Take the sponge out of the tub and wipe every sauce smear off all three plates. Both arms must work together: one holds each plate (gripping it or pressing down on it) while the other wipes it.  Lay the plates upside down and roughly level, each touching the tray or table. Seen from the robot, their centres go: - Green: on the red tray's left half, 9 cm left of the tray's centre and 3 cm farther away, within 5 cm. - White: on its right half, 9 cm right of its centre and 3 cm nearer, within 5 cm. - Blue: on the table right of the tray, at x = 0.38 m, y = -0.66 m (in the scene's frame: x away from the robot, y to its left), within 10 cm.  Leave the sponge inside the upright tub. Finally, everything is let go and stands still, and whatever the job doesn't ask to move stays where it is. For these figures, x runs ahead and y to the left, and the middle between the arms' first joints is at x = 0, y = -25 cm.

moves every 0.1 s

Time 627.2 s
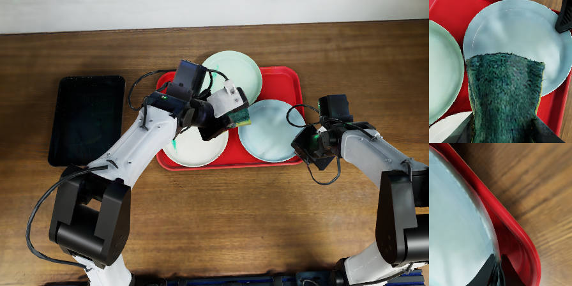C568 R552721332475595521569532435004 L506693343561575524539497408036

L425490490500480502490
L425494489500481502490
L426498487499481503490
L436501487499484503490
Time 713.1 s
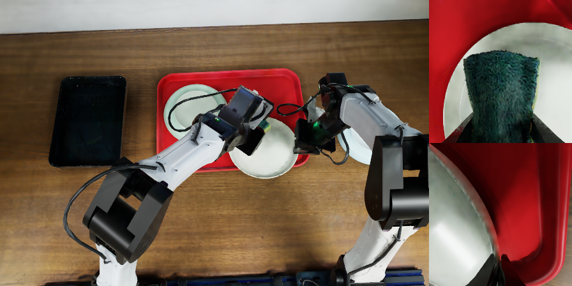C568 R551718331467594490594531484004 L520705341539585535578490438036

L438451515506487498490
L431469508504487500490
L426485501501488502490
L425494497500489503490
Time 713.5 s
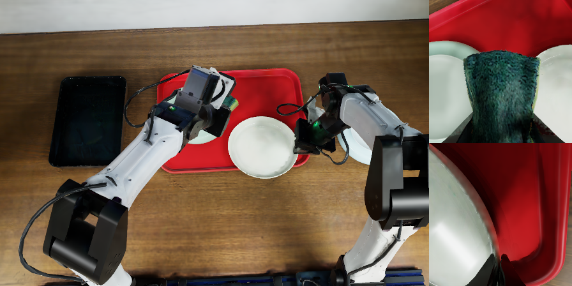C568 R551718331467594490594531484004 L499692348534581547587491452036

L426497497500490503490
L427497497501490503490
L428500496501491503490
L430502494501492502490
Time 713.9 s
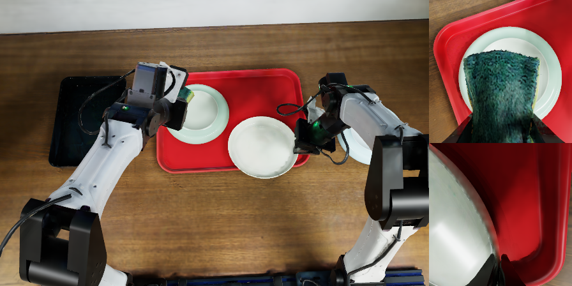C568 R551718331467594490594531484004 L473690351523581554594495467036

L432505494501492501490
L434507495501493501490
L436509496502493500490
L437511496502493500490
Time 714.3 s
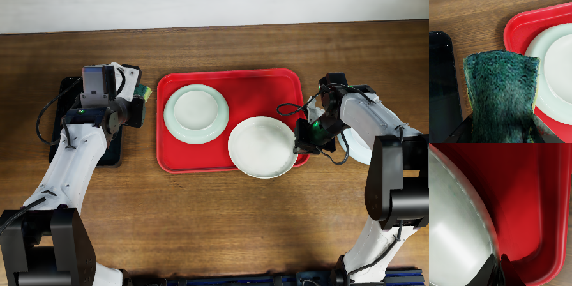C568 R551718331467594490594531484004 L448691353513580559598498482036

L438517496501493500490
L440523496501493500490
L444538495499493500490
L448551493497493499490
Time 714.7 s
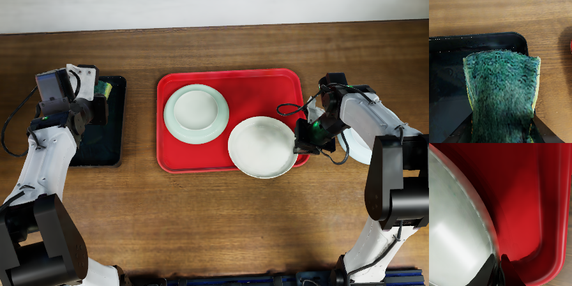C568 R551718331467594490594531484004 L424694356502576565600501496036

L462562491496494498490
L474566490497494498490
L491562488496497497490
L500558486495498497490
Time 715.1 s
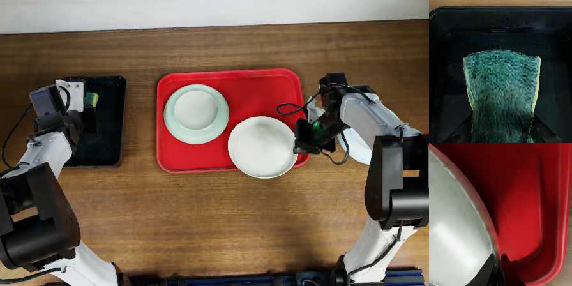C568 R551718331467594490594531484004 L414710358497575566600502503036

L503544486495499497490
L504534486495500497490
L504523486496500497490
L503517487497500498490
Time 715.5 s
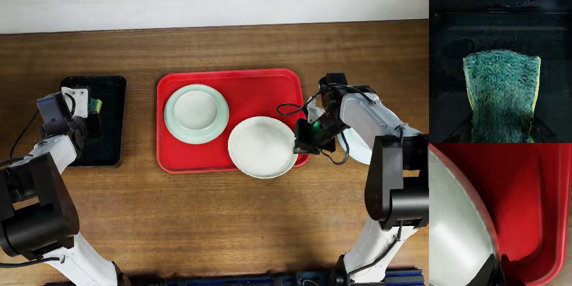C568 R551718331467594490594531484004 L414717357497575566600501503036

L503515487497500497490
L503515487496500497490
L504515487496500497490
L505515488496500497490
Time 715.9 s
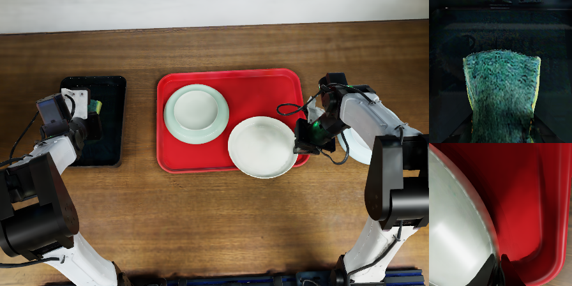C568 R551718331467594490594531484004 L414717357497576565600501504036

L504513490497500498490
L503507494
L502502498
hold
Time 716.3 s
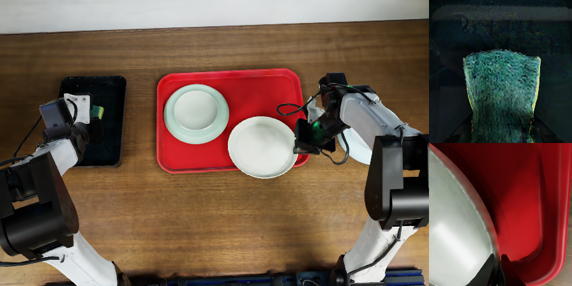C568 R551718331467594490594531484004 L414720354498578563600500504036

hold
hold
R498493503 L500500500500500500537
R497486506 L500500500500500500537
